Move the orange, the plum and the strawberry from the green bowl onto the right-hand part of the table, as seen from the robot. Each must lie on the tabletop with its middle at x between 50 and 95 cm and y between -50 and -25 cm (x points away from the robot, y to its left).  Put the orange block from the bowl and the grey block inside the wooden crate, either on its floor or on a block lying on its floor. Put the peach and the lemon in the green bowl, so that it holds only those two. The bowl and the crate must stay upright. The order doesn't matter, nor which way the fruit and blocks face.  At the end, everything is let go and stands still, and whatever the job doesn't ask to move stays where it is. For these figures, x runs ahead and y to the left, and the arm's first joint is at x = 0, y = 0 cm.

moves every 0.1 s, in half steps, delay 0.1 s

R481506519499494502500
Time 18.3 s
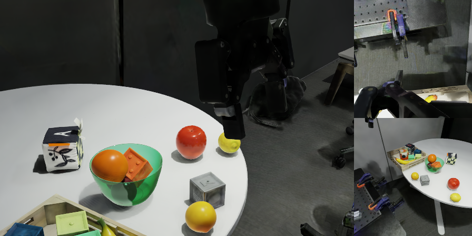C526 R520558352518596479436495423088e619456337

R461512537499490504500
R448524558498482506500
R440534574496478505500
R438538580496476505500
R436542583496476505500
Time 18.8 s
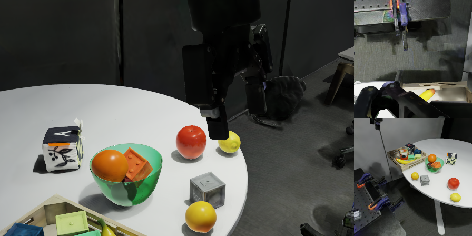C526 R515561359516596480442493419088e613455340

R436542585495474507500
R436540585495474507500
R451528565498480506500
R449528565498480506500
R448530569498478506500
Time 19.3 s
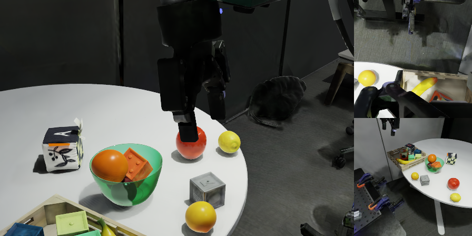C526 R507570371515596479455488412088e600455347

R443534577497476508500
R454526564498482506500
R451530567498480506500
R447532572500478506500
R441536581499474508500
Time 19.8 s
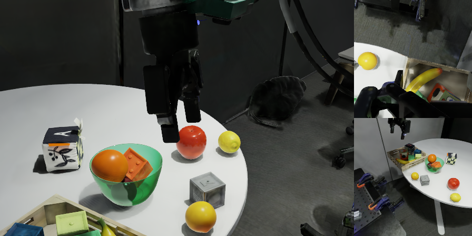C526 R500575381514597478466484407088e590457353

R453528566500480506500
R452532568498480506500
R449534573498478506500
R441538581499476508500
R451530565500482506500
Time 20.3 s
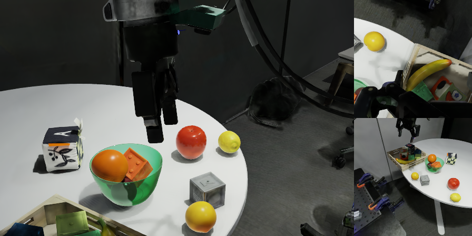C526 R493582392513597478479481404088e580460359

R451532567498480506500
R449534573498478506500
R441538583499474508500
R452530568500482506500
R452534570500480506500
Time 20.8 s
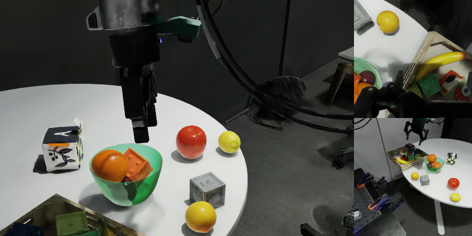C526 R486588402511597478492479403088e571466366

R449536573500478506500
R441540581499474508500
R437544588497474508500
R436548592497474508500
R436548592497472508500
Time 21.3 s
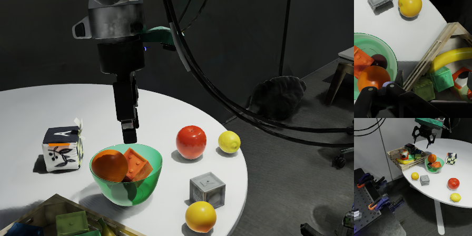C526 R478595414510597478506477403088e563473373

R440544585495474507500
R443538575495476507500
R452530564496478505500
R458522553497482503500
R464516542497484503500
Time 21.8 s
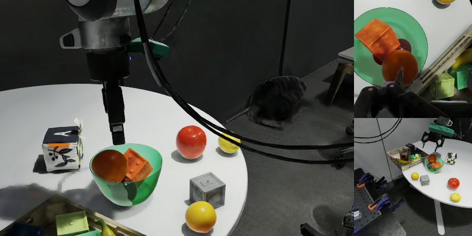C526 R470603427508597478521477405088e555484382

R469510534497488503500
R475508529497490503500
R481506525497490501500
R485506524497490501500
R485506524497490501500
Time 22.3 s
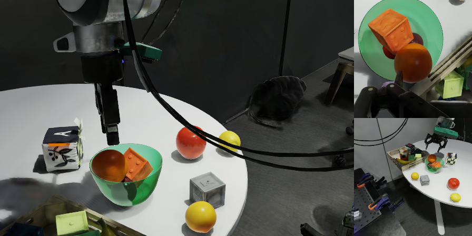C526 R466606431508597478527476407088e552490385

R485506524497490501500
R486506522497490501500
R488504517497494501500
R491500514
R492498510
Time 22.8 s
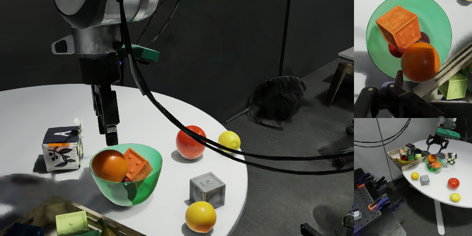C526 R465608434508597477530476408088e551493387

R495494509
R495494507
R495496507
R496498505
hold
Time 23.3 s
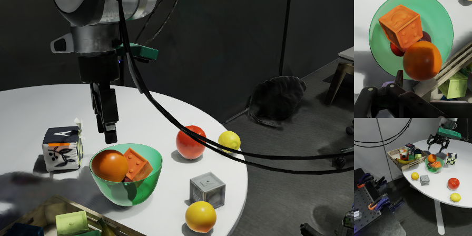C526 R464607435508597477531475408088e551494388

hold
hold
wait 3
R504520499
R507540498503498499500
R510558495
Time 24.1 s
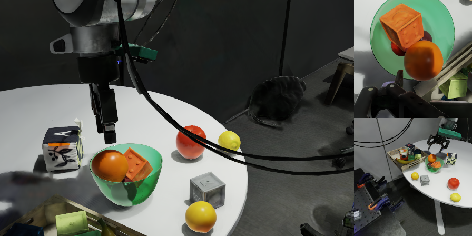C526 R464608435508597476532475408088e550496389

R508564494
R505558493
R505548493
R503538492
R503530492
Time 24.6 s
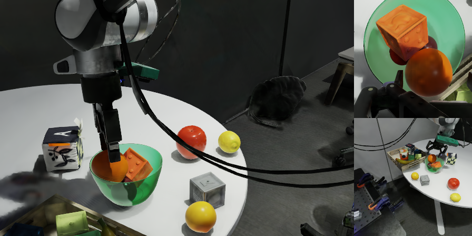C526 R466618434510597476532474409088e548500390

R502526494
R504522495
R501522498
R498522499
R496522501
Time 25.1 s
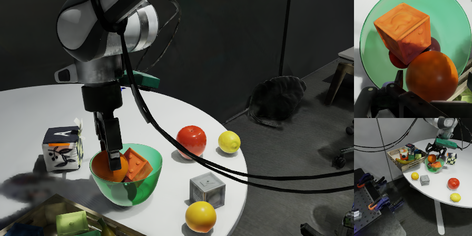C526 R466622434510597476532474409088e548501391

R496518501
R493512502
R493508502
R493504502
R493504502
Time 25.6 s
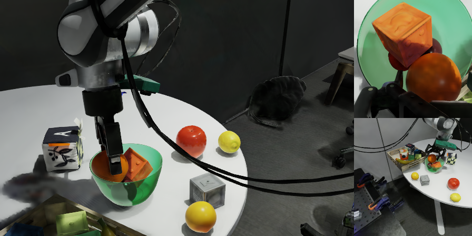C526 R466624433510597476532474409088e547502391

R493504502
R497504501
R500504500
R504504501
R506502500
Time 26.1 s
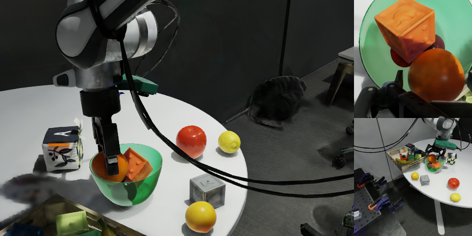C526 R464624434508597477533476409088e547502390

R508502501
R506500500
R504498499
R503496499
R501496498
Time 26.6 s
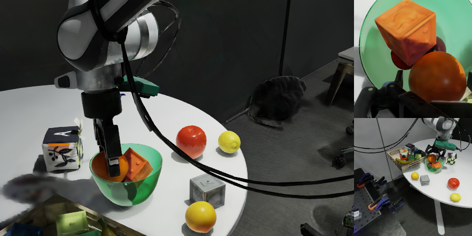C526 R465625434509597478532476408088e547502390

R501494498
R503494499
R503494499
R503494499
R503496499
R501496498
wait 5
R500500500500502500460
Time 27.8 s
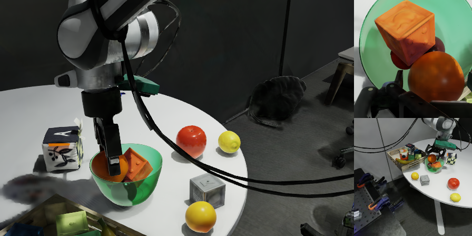C526 R465625434509597478532476408088e547502390

R500500500499502502460
R500500500499502502460
R500500500499502502460
R500500500500502500460
R498500499500502500460
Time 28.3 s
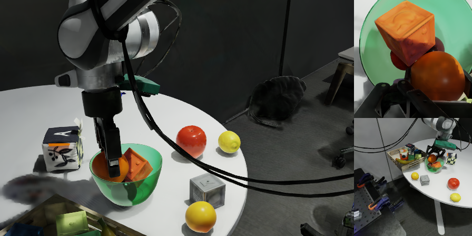C526 R465624434509597478532476408068e547502390

R498500499500502500460
hold
hold
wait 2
R502478501503504503490
R508456503506508506490
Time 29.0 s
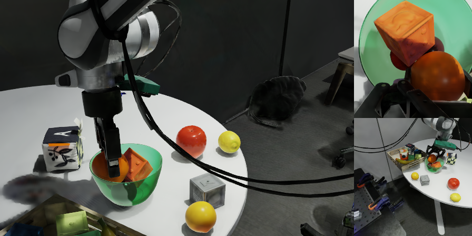C526 R465624434508597478531477408068e548501390

R512422526511516510490
R519396549516524514490
R519416541513518511490
R520446520508510507490
R515480501
